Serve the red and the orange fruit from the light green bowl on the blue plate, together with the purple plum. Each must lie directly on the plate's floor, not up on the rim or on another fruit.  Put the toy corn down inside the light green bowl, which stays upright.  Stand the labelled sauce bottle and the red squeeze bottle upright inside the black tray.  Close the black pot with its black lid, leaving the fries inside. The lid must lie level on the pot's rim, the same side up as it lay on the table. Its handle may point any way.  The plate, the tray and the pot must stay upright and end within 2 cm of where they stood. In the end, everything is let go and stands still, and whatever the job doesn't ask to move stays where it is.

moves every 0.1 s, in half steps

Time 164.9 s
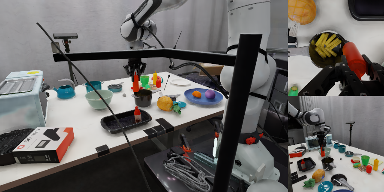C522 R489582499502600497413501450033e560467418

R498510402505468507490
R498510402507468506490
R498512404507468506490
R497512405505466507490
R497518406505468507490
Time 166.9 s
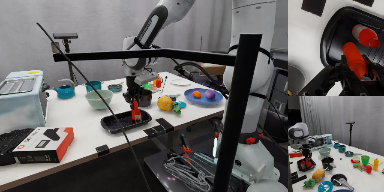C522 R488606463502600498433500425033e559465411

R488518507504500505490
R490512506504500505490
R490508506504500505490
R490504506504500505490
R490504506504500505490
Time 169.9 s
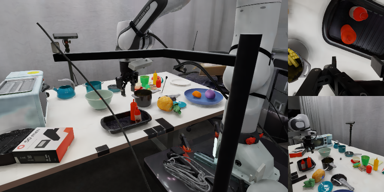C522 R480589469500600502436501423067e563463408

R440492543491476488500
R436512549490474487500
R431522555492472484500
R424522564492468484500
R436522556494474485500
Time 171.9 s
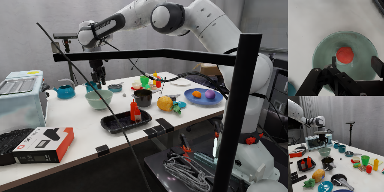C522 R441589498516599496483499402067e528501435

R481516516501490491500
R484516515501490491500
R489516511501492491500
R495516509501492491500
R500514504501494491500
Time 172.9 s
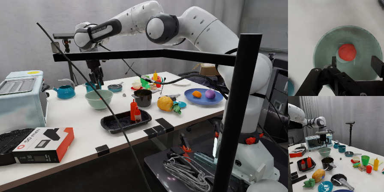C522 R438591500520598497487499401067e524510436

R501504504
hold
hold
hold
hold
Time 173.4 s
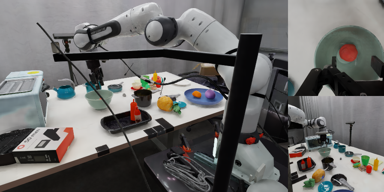C522 R438592501521598497488500401067e523512436

hold
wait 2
R500518496500516500500
R502536493500530500500
R499552492500546500500
R496564489499554503500
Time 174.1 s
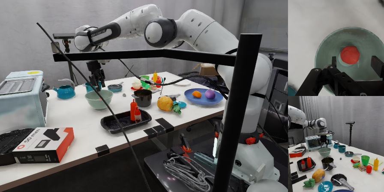C522 R439595501522597496476501403067e522514437

R491574488500550504500
R487578490498544507500
R487558490498530507500
R488554492498520507500
R488546492498514507500
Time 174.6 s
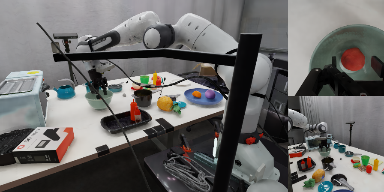C522 R439607500522597492459502409067e522518438

R488544492498512507500
R489542494498510507500
R489538494498508505500
R489530494498508505500
R487526494498508507500
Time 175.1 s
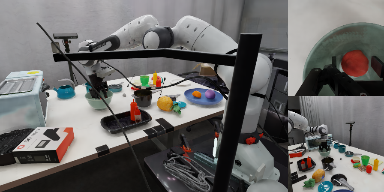C522 R440613500522597492458502409067e521520438

R486522497498508507500
R486524497498508507500
R486526497498508507500
R484524498499508509500
R484518498499508509500
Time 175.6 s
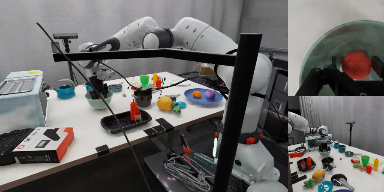C522 R440616500522597492458502409067e521522439

R485512495498508507500
R487508494498508507500
R487506494498508507500
R490506496500506504500
R497506497
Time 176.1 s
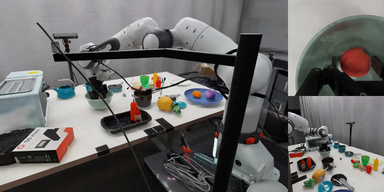C522 R438617499519598491456500410067e521522439

R499504496
hold
hold
hold
hold
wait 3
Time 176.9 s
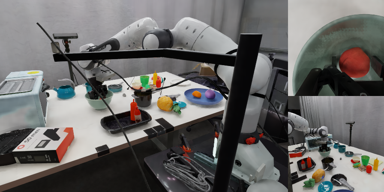C522 R438618499519598491455500411067e521522439

R503498501500500500460
R503498501500500500460
R502498499500500500460
R502498499500500500460
R502498499500500500460
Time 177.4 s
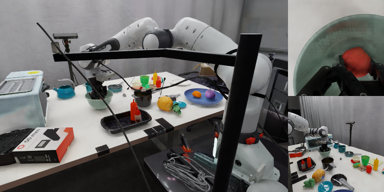C522 R438618499519598491455500411043e521522439

R502498499500500500460
R502498499500500500460
hold
hold
hold
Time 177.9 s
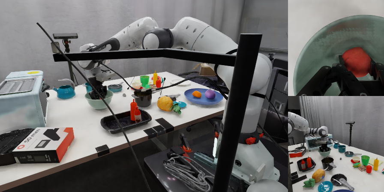C522 R438617499519598491455500411043e521521438

hold
R501474502
R501448502
R500402500
R505368496
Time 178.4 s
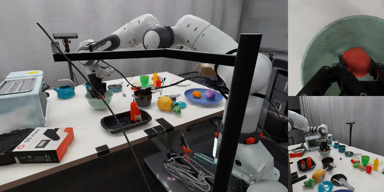C522 R437610500518598492455501411043e522518438

R508364493
R507378491
R505424491
R503466492
R502494493
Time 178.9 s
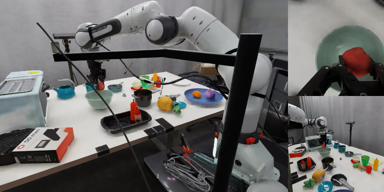C522 R438592500517598493454501411043e524510436

R500506494
R500506494
R499506496
R497504497
R494500502
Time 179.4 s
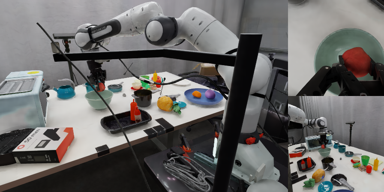C522 R439593499519598491454501411043e523511436

R493498503
R493496505
R495498504
hold
hold
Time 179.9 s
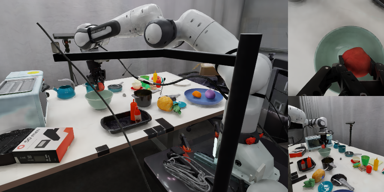C522 R438592499519598491455501411043e523513437

hold
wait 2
R529486502
R553472505
R582468506
R602468507
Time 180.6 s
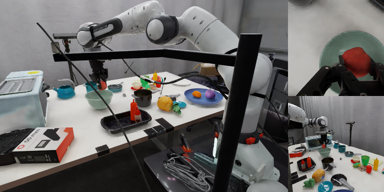C522 R443590501519598491455500411043e525509437

R615472504
R597480494
R599490489
R601496488
R610500491
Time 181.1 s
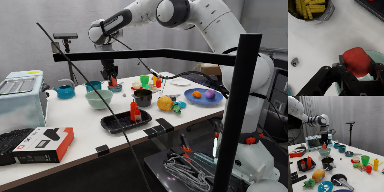C522 R458588504520597490455500411043e535494436

R593500491
R596500492
R598500491
R607504492
R590502492
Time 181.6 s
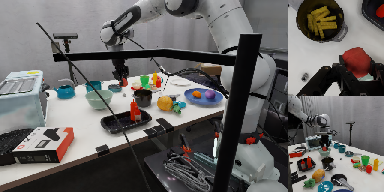C522 R474589506520597489455500411043e543485434

R593502491
R596502492
R603502494
R585500492
R587500491504500505490
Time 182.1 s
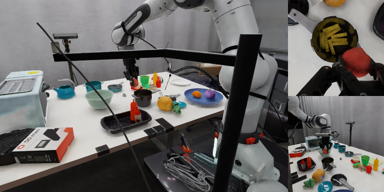C522 R489590507521597489454499411043e550479432

R591502492504500505490
R600504493504498505490
R585502492504498505490
R587502491504498505490
R590502492504498505490
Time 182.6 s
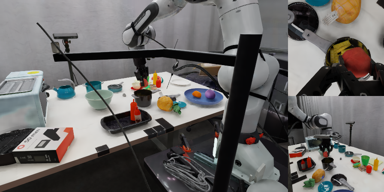C522 R502591509520597488454499411043e555475430

R597502494504498505490
R581500492506500504490
R583500493506500504490
R588502493506498504490
R597504494506498504490
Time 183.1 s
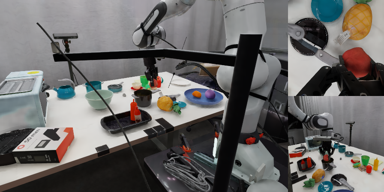C522 R517591510520597488454498411043e561471428

R581502494506498504490
R584502495505498502490
R586502494507496502490
R595502497507496502490
R580502496507496502490
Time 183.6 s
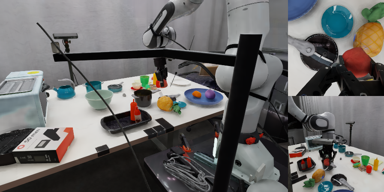C522 R534593511519597487453497412043e566469426

R585502497507496502490
R589502497509496501490
R599502500509496501490
R583502497508496499490
R587500496508494499490
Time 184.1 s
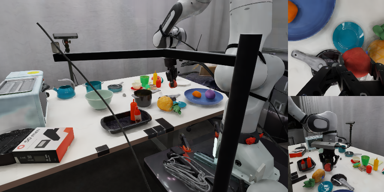C522 R548594513517598487453496412043e570467425

R589502497508494499490
R598502498508494499490
R582502495508494499490
R585502497508494499490
R587502498507494497490
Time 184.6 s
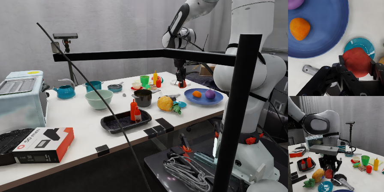C522 R562595515517598487453497412043e574467424

R596502498507494497490
R578500497508496499490
R581504498508496499490
R583506497508494499490
R592510498506494498490
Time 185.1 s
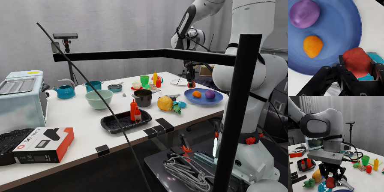C522 R578596516517598487453497412043e577467425

R576508496506494498490
R575522498506494498490
R574538501507494497490
R581554502507494497490
R563546501505494496490
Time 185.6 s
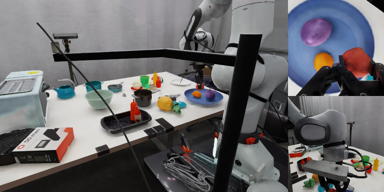C522 R591599517517598488453497412043e580467427

R540562499505494496490
R519576499505494496490
R507578497506494498490
R505576496506496498490
R503570497504496499490
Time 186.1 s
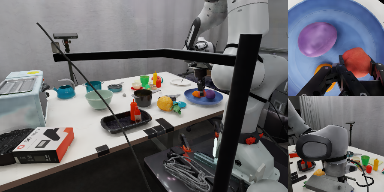C522 R596613517518598488454498411043e579472435

R501552497
R501536497
R498520501507498502527
R499508503507498502527
R498502501507500502527
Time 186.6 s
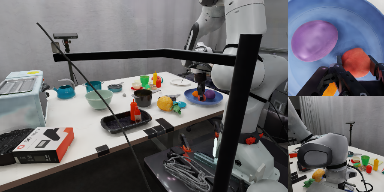C522 R596618517519597488454498411055e578474438

R497502499505500502519
R497502499505500502509
hold
R497502497
R498500494
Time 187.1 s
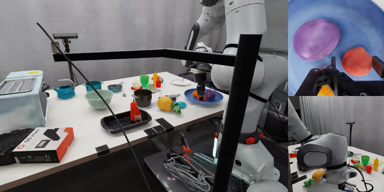C522 R596619518518598490454499411069e578474438

R497500493
R498496494
R499494496
R499494496
R501476497
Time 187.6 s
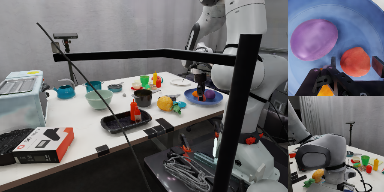C522 R596619517518598490455499411069e579474437

R501460497
R501430497
R502404495
R504402490
R506410489
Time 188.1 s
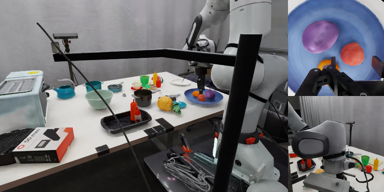C522 R595608518516598492454501411069e580470431

R508442488496498495500
R508472488494498496500
R508492488493498494500
R508502488493498494500
R509502490493498494500
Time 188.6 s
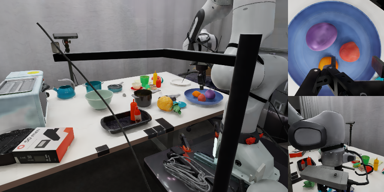C522 R595601517516598493454501411069e581467426

R508500493494498496500
R506500498496498495500
R504498500
R503498503
R502498506
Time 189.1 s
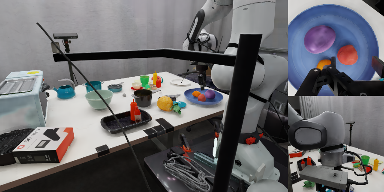C522 R596601516518598491456500410069e581467426

R500498506
R500500506
R500502504
R501502502
R501504502
R501504502
hold
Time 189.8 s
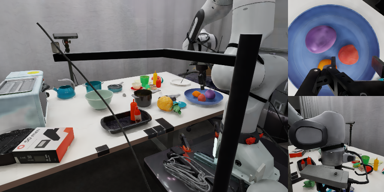C522 R596601517519598491455500411069e581467426

hold
hold
hold
hold
hold
R481496506500490504479
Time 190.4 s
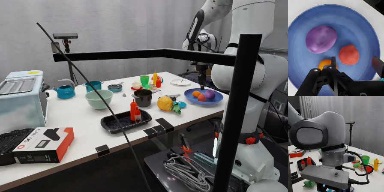C522 R596601517519598491455500411067e580467427

R462494513500478506479
R439490520499462509483
R423488522498454512493
R415488525499450513500
R415486525499448513500
